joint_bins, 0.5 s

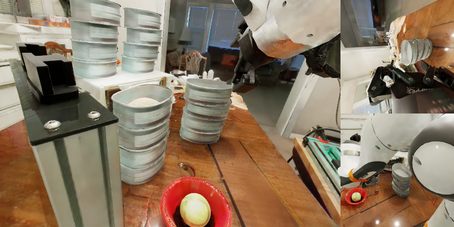R joints 30 -2 11 -132 -58 94 45, 451 99 309, 32 -84 -45, -16 42 -90, 88. Camera 443 549 363, 29 -85 -44, -92 -37 10

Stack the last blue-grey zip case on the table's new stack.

127 129 129 129 128 128 128 255
